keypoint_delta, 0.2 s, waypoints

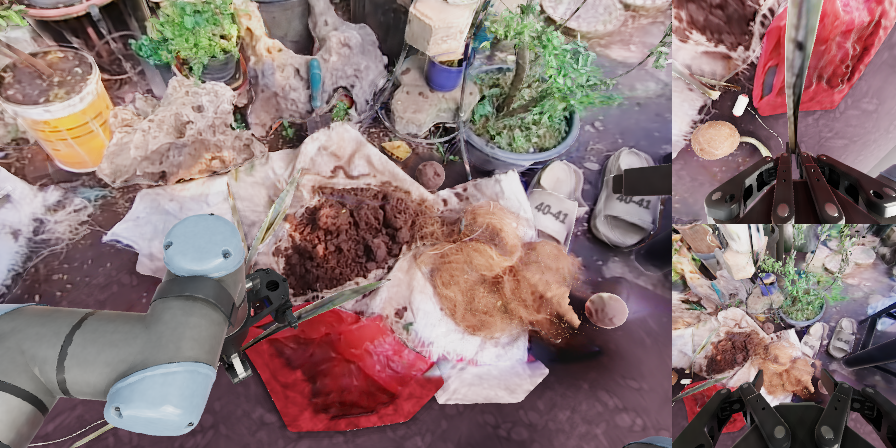R 361 336 225, -1 87 50, 100 -1 4, 88. L -166 634 70, -12 96 -25, 56 -14 -82, 9. Camera 761, 1 89 45, 100 -2 0

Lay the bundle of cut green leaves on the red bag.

L514512480487501507497500503
